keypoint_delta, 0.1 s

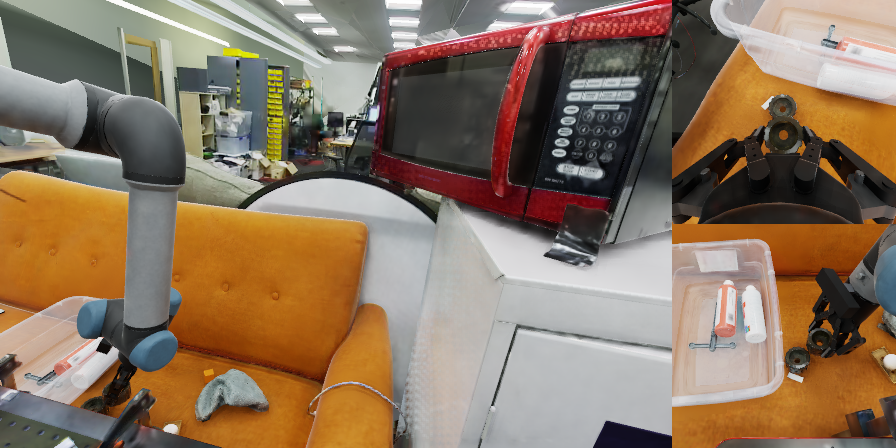R -497 714 640, -45 89 -12, -16 5 99, 58. Camera 788, 3 34 94, 100 -8 0

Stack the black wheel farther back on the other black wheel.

R500498498494502537506498458
